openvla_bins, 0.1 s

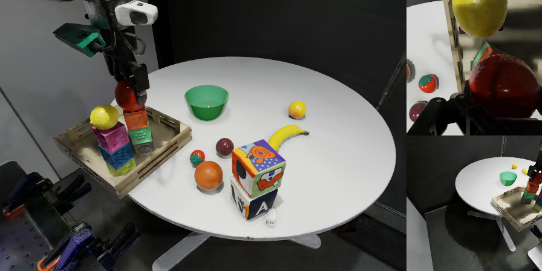R -177 -98 575, 2 76 65, -71 -44 54, 71. Camera 487, -3 -76 -65

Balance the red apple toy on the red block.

129 128 129 128 128 128 88
